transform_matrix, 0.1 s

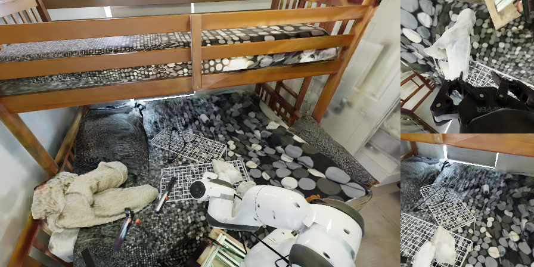R 363 -153 252, 9 -54 -84, 55 73 -41, 83. Camera 73 351 1192, 45 -60 -66, -81 -59 -2
matrix: -0.830 0.551 0.085 0.363 0.427 0.727 -0.537 -0.153 -0.358 -0.409 -0.839 0.252; gripper: 0.083

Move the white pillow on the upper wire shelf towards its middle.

matrix: -0.756 0.616 0.222 0.356 0.504 0.764 -0.404 -0.197 -0.418 -0.194 -0.887 0.301; gripper: 0.088
